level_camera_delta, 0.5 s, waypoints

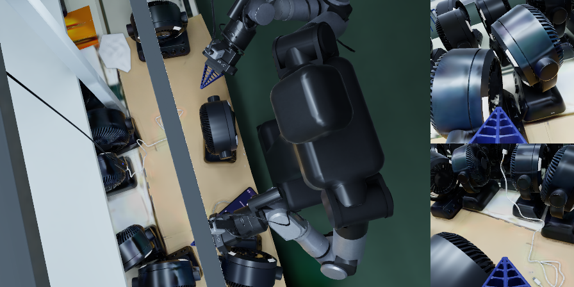R -40 1283 423, -58 34 -74, -75 15 65, 0. L -65 1320 -62, -89 29 -35, -26 30 92, 0. Camera 1586, 0 98 18, 100 0 0

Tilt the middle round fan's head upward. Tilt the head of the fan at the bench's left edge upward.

R618533467492470460500 L625535517493508520500
